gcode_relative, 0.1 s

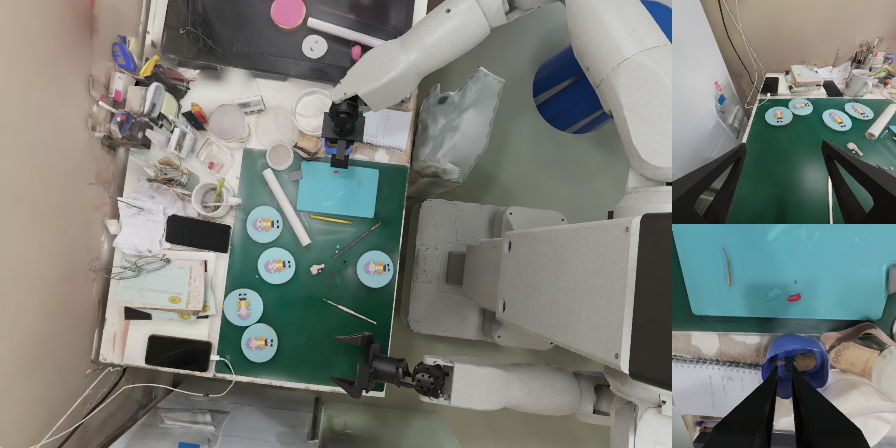R 493 -303 31, -1 14 -99, 100 0 -1, 16. L 452 232 152, 95 -2 -32, -2 -100 1, 89. Camera 483 -13 1214, 0 -6 -100, -99 -11 0

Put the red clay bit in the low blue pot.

T1 G91 G1 X1.2 Y-0.3 Z3.3 A-0.2 B-0.9 C-3.0 S17.9
